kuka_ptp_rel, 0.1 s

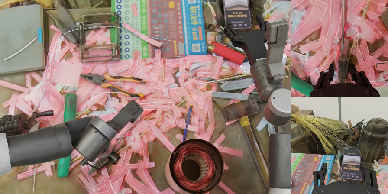R joints 2 9 0 -100 8 26 6, 574 -233 182, 96 13 -26, 13 -99 -2, 72. L joints -70 44 108 -113 -123 49 53, 272 137 23, 0 0 -100, -68 -73 0, 34. Camera 156 36 1020, 26 -1 -97, -4 -100 0

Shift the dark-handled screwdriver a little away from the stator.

L: PTP_REL {A1 -0.62, A2 -0.26, A3 0.98, A4 -0.04, A5 0.62, A6 -0.33, A7 -0.51}
L: GRIP(25.6)
